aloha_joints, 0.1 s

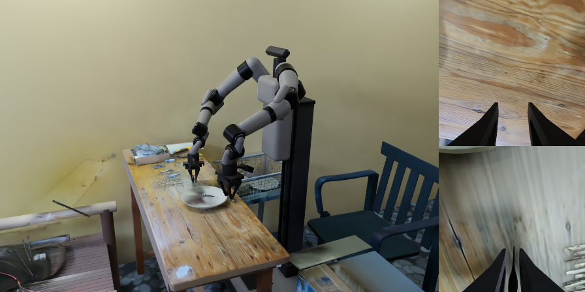R joints -46 19 -70 -86 18 57 -30, 431 12 19, 5 21 -98, 97 -23 0, 12. L joints -61 57 -61 -59 -72 -68 -20, 411 437 142, 1 2 -100, -31 95 1, 28. Camera 907 1705 839, -32 -88 -34, -94 34 0
[-1.059, 1.003, -1.058, -1.036, -1.259, -1.195, -0.353, 0.31, -0.808, 0.329, -1.222, -1.504, 0.318, 1.001, -0.529, 0.14]

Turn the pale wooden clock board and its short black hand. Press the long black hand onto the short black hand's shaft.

[-1.059, 1.003, -1.058, -1.036, -1.259, -1.195, -0.353, 0.32, -0.852, 0.362, -1.249, -1.541, 0.322, 1.015, -0.564, 0.38]
